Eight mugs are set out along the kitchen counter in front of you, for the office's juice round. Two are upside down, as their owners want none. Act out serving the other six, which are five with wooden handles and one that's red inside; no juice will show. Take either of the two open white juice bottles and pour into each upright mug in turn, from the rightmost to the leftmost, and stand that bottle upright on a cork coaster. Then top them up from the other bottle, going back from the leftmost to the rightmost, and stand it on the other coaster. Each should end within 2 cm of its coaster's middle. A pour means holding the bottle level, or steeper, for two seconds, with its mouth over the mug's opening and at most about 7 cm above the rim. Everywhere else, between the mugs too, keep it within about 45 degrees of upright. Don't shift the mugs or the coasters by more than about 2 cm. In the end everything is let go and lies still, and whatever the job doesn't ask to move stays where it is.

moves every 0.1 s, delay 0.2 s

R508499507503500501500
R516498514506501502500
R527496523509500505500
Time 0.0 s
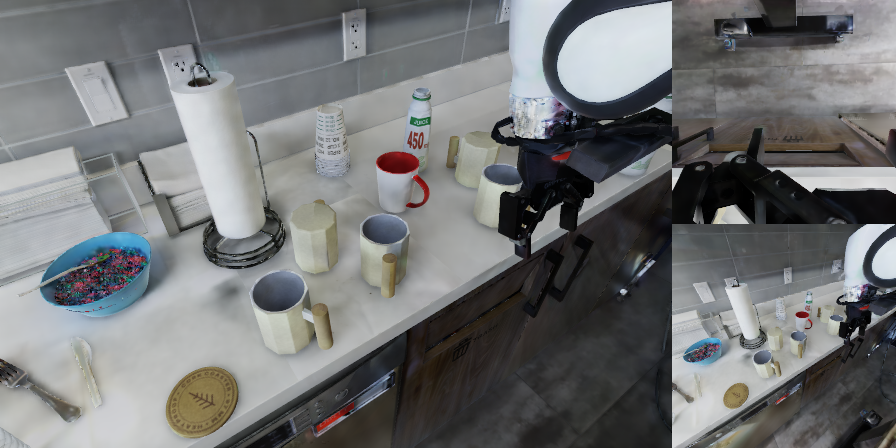C541 R570595345518597482413508451088e630484272

R536494528511499508500
R542491530512498510500
R544489529513497510500
R544489528514498508500
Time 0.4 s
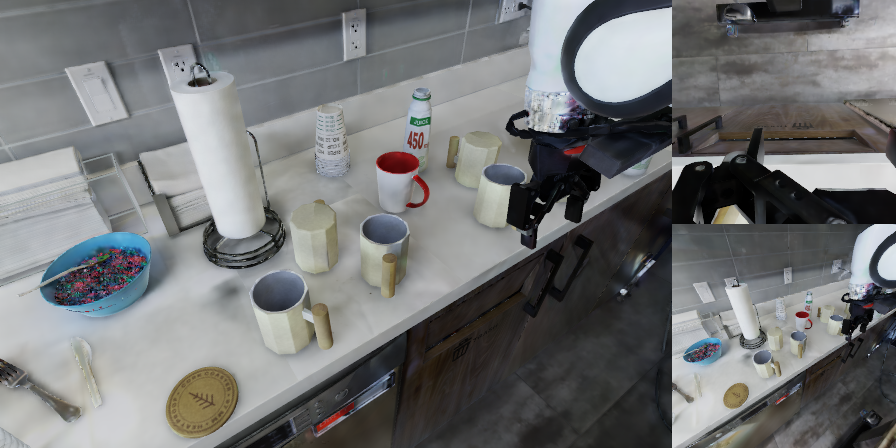C541 R576596352514598488412507453088e632485270

R543490527515499507500
R542491526516501505500
R541491526517502504500
R541491527517503503500
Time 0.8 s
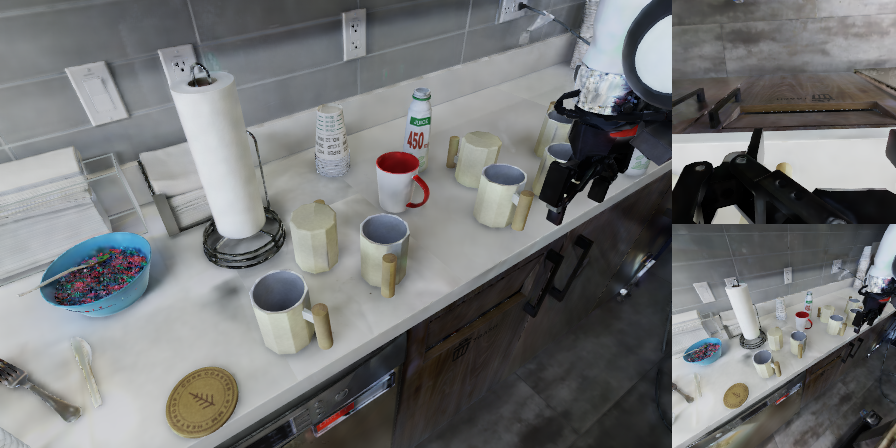C541 R588593362506600500411505454088e638485263

R541491527517503503500
R541491527517503503500
R541491528516504503500
R541491527516504502500
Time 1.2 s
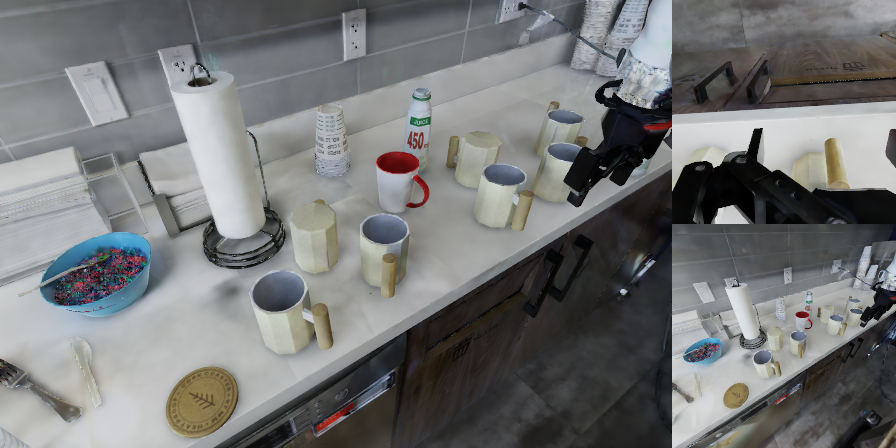C541 R599592371503599515409509459088e640487257

R541491528516505502500
R541491528516505502500
R541491528516506503500
R541491527516506503500
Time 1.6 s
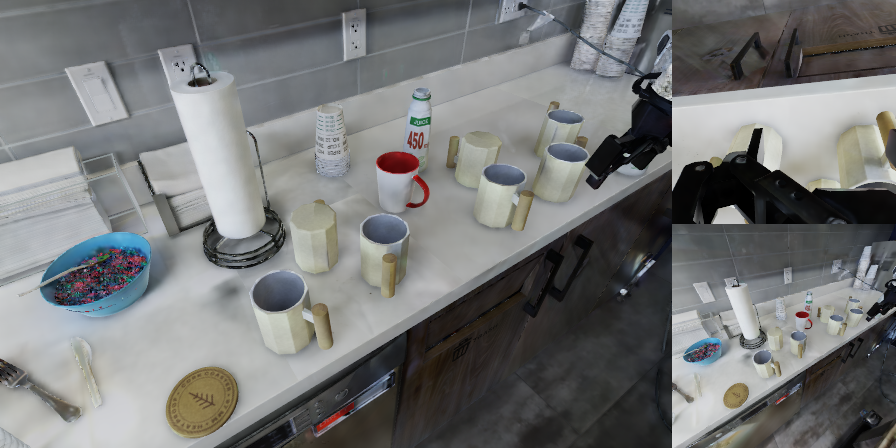C541 R610590380502596529407513467088e640487254

R540491527516506503500
R540492528515507502500
R539493528515507502500
R539494530514508503500
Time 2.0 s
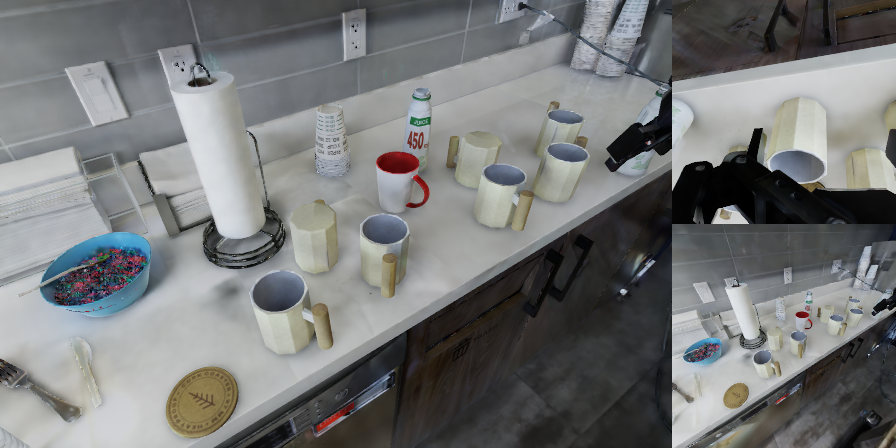C541 R622588389502590544404514475088e639487254

R539496531514509504500
R539497532514510504500
R539497533513510504500
R538498533513510504500
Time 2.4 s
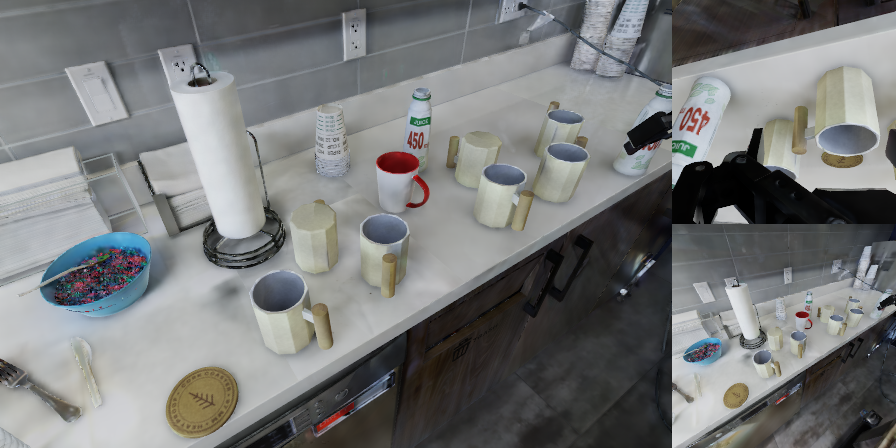C541 R634585397503583556402513485088e638487257

R538497535513510505500
R539496537513511505500
R540495539512511505500
R540497541512512505500
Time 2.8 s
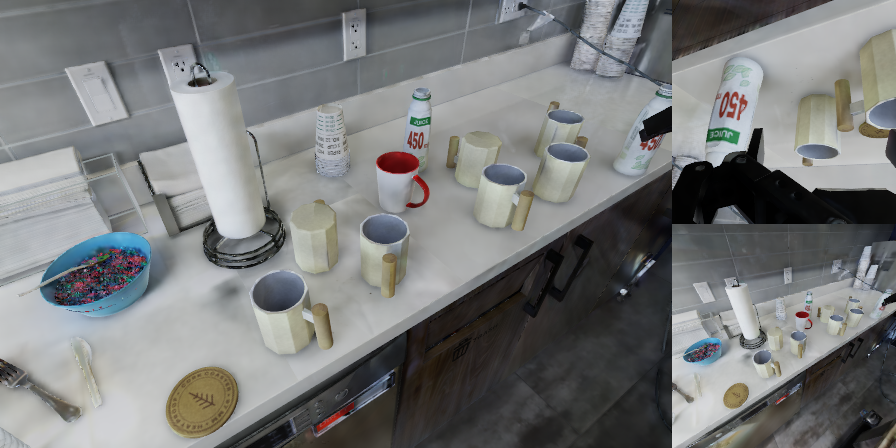C541 R645584404505575566401510497088e636485265

R537498541511513505500
R528499534508510504500
R521502532507508503500
R517503530506506503500
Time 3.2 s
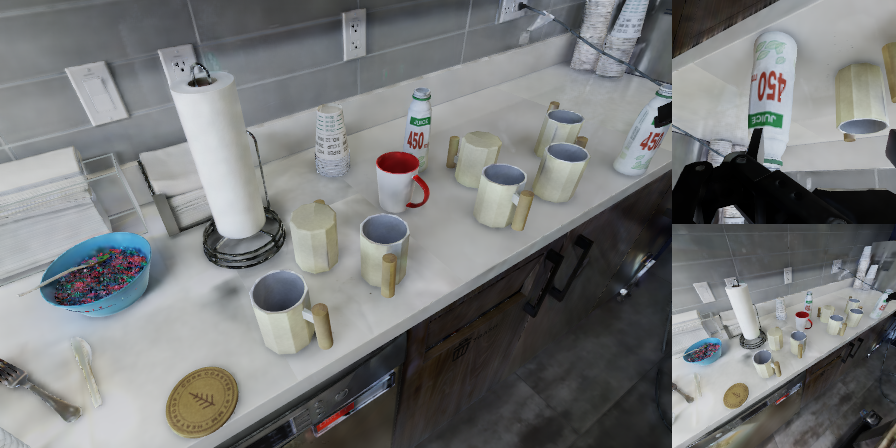C541 R656583413510567574401505509088e635485276

R516502528505506503500
R515502526505505502500
R511501522504504502500
R508501519503502501500
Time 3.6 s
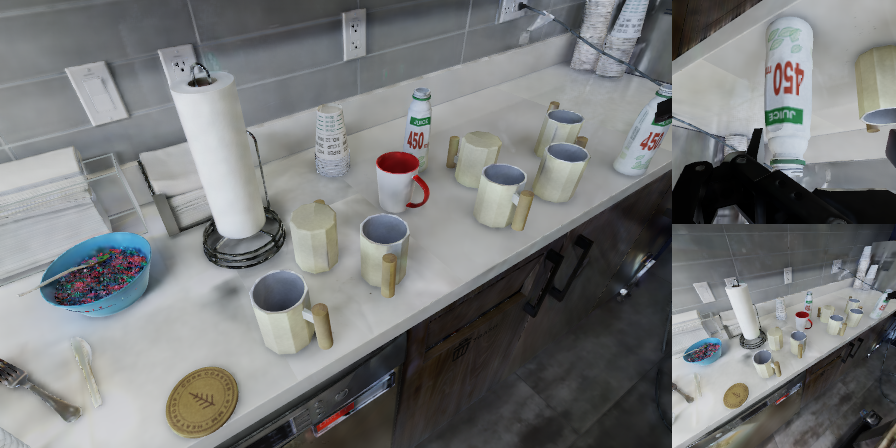C541 R661585419513564576401502515088e636485285

R506502517
R506501517
R506501517
R506502517
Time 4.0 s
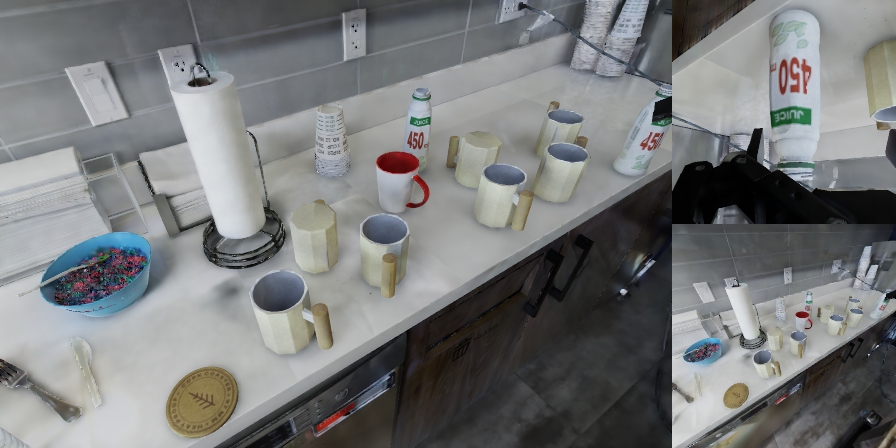C541 R662586422514563576401501517088e636486291

R505502516
R505500513
R504499511
R503497509
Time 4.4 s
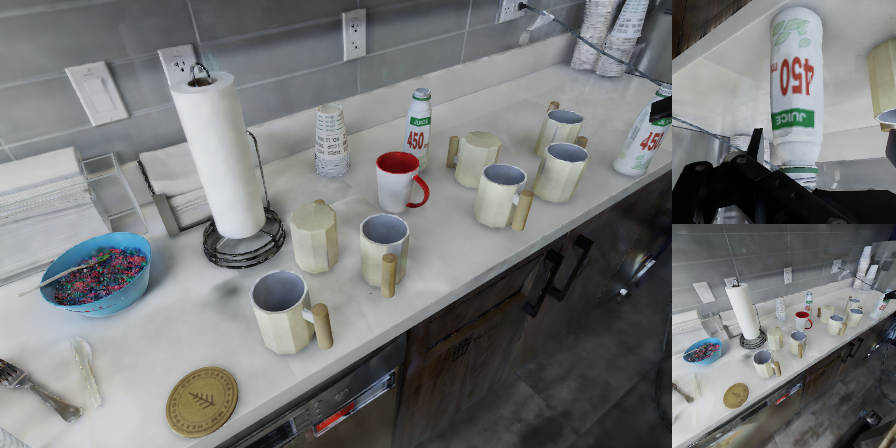C541 R663588424514563576402500517088e637487293

R503496508
R503496508
R503496507
R502497507
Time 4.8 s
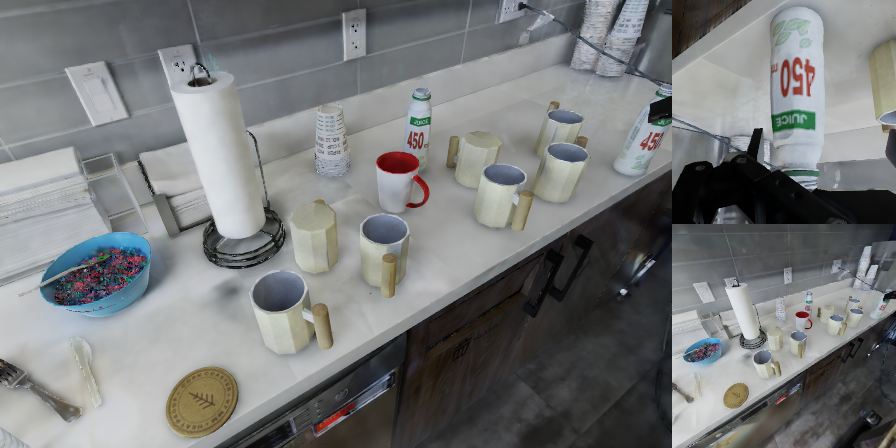C541 R663588425514563576402500517088e637487295

R501499505
R500500503
hold
hold
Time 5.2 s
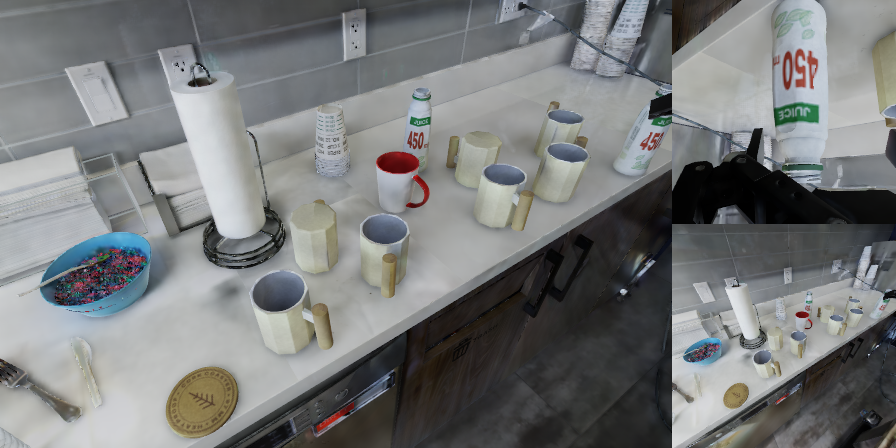C541 R664587427514562577402500518088e637487296

hold
hold
hold
hold
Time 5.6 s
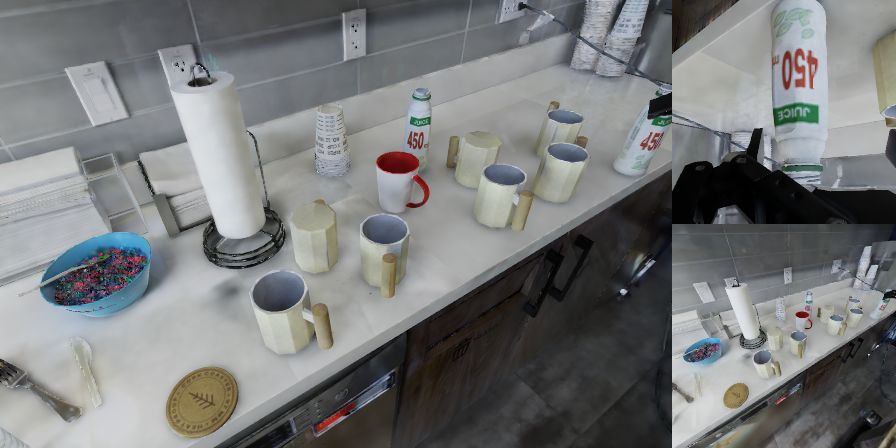C541 R664588427514562577402500518088e637488296

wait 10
R504503507500501500500
R508507514500502500500
R512513525
R515520535500503500500
R515528541
R514532544
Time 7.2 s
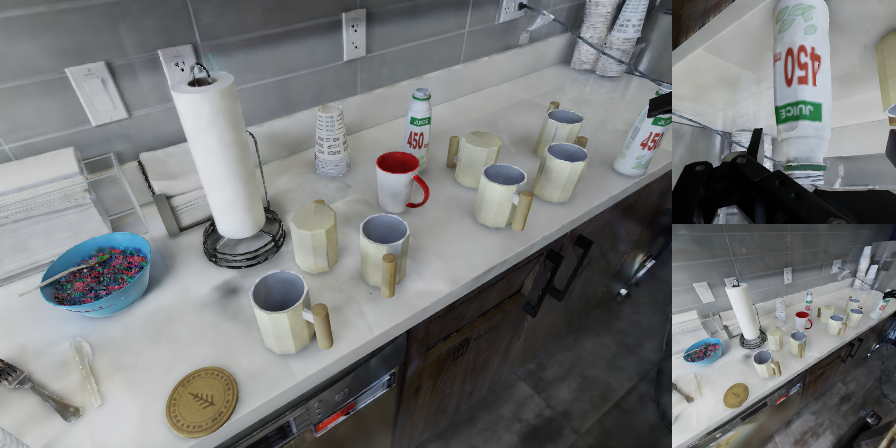C541 R665588429514562577402500518088e638489299

R511531541
R509528537
R507523531
R506518526
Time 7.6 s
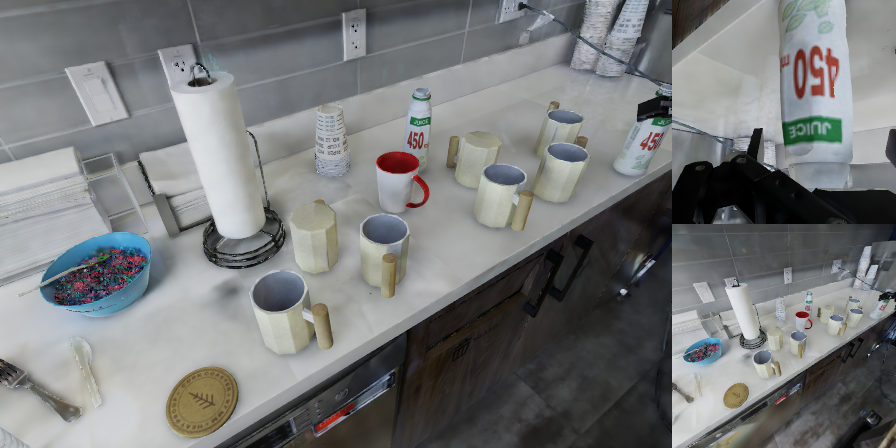C541 R669595438515562577402500519088e640493310

R504512519
R503507514
R502504510
R501503507
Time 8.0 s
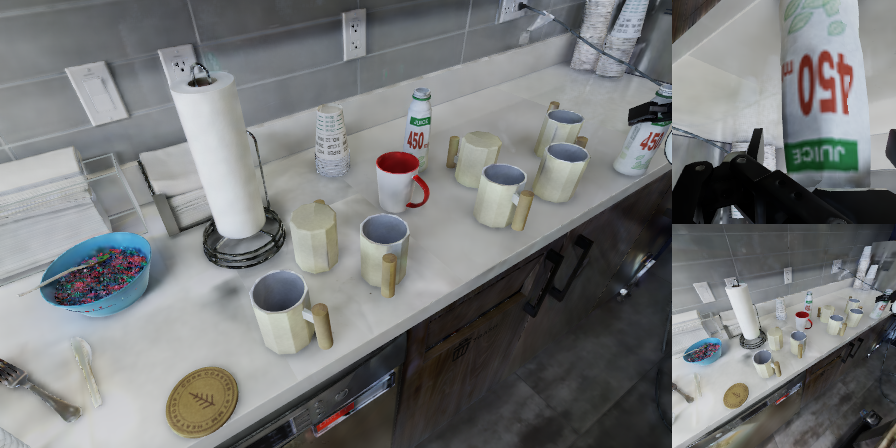C541 R670600444515562577402500519088e641497316

R501503506
R501504505
R500504505501501500460
R499503504501500500460
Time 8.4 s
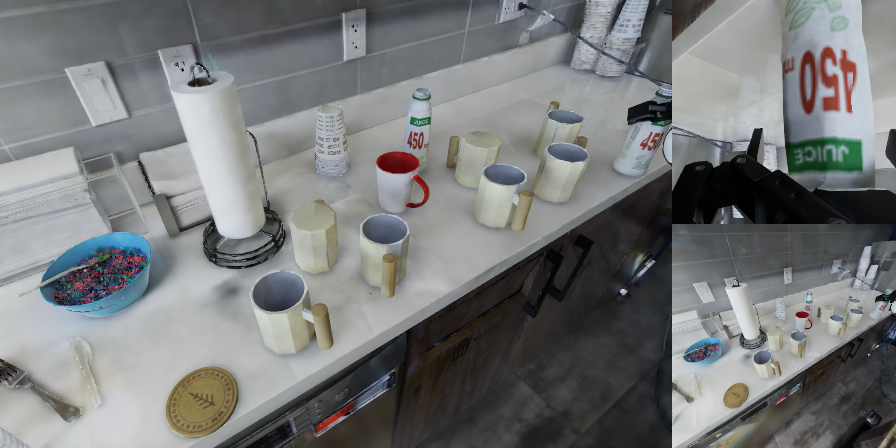C541 R671600445516562577402500520088e642497317

R499502503500500499460
R499501501500499499460
R500499500500499499460
R500499499500499499460
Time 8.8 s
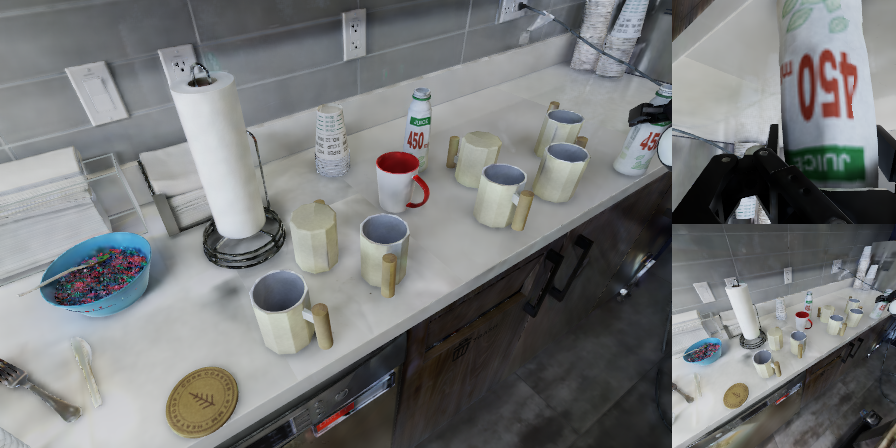C541 R670601446516561577402499521063e642498319

R501499499500500499460
R501499498500500499460
R501499498500500500460
hold
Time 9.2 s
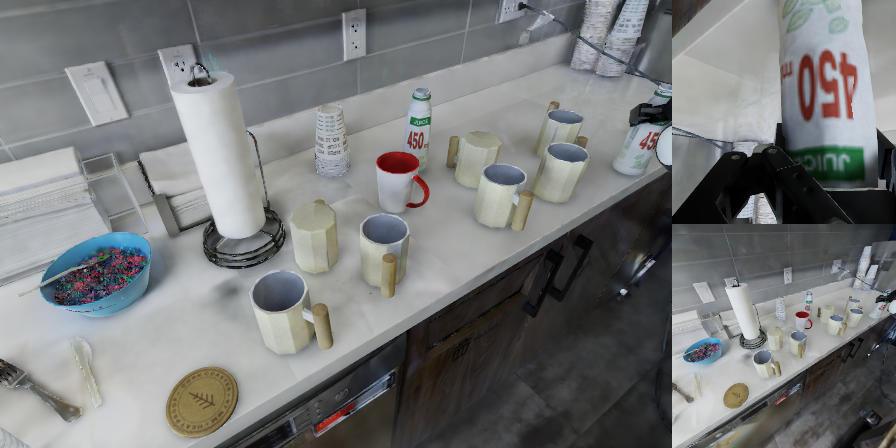C541 R670601446516561577402499521058e641498319

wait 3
R500490499
R499480499
R496473500500498500490
R493469500499497499490
R493477498498497500490
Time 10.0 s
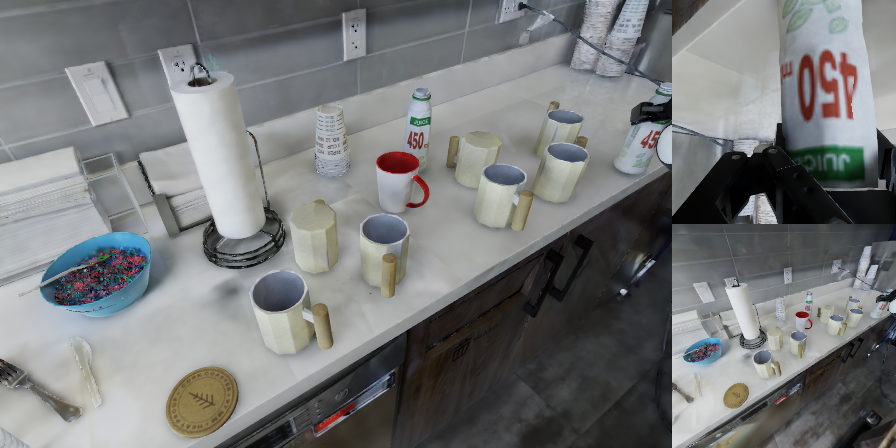C541 R671600446516561578402500521058e641498319

R495486497497499501490
R497494496497500502490
R498499496497500502490
R498500496497500502490
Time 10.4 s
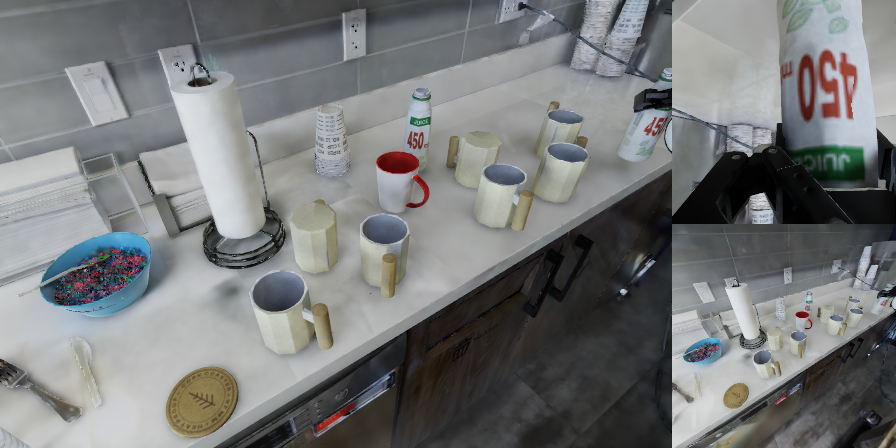C541 R669592448515559579402501518058e641496315

R498500496497500502490
R499499496497501501490
R499497497
R498497498
